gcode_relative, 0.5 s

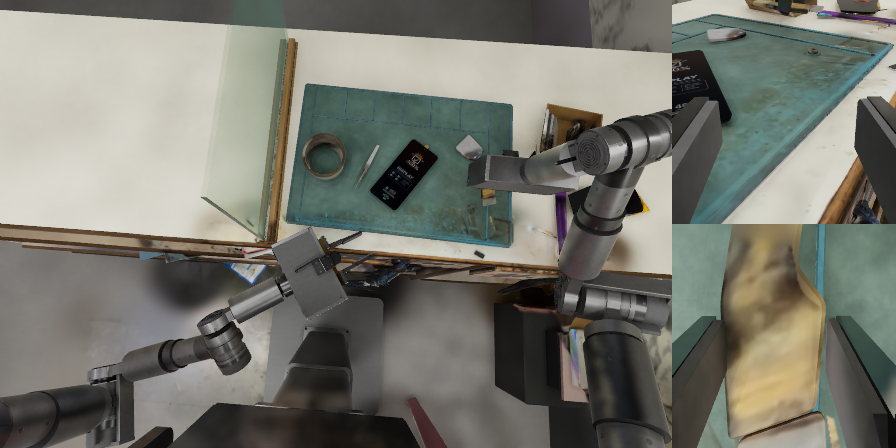R 493 -328 311, 17 0 -98, -3 -100 0, 28. L 342 -67 326, 53 -84 -15, -85 -53 -1, 40. Camera 250 -24 997, 20 1 -98, 8 -100 0

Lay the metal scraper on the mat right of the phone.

T1 G91 G1 X-5.6 Y51.0 Z-34.1 A-0.2 B0.3 C-0.5 S0.0
T2 G91 G1 X0.0 Y0.0 Z0.0 A0.0 B0.0 C0.0 S40.5
